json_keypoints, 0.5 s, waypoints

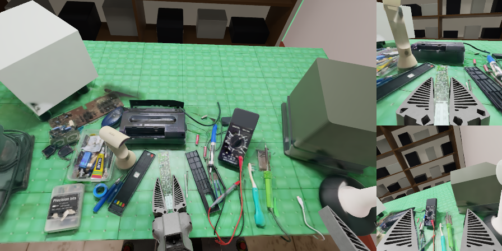R 446 -256 279, 94 0 -35, -10 -95 -30, 119. L 586 77 14, 93 16 -33, 17 -99 0, 40. Camera 416 44 620, 53 -5 -85, -2 -100 5
{"right": {"points": [333.8, -256.8, 320.3, 453.7, -190.1, 299.6, 439.2, -322.4, 258.2]}, "left": {"points": [474.5, 57.7, 53.7, 591.3, 47.5, 14.4, 581.1, 106.6, 14.4]}}

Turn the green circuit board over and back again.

{"right": {"points": [333.8, -256.8, 320.3, 453.7, -190.2, 299.5, 439.2, -322.3, 258.3]}, "left": {"points": [473.8, 56.3, 52.0, 589.1, 52.2, 11.5, 581.1, 98.7, 11.6]}}
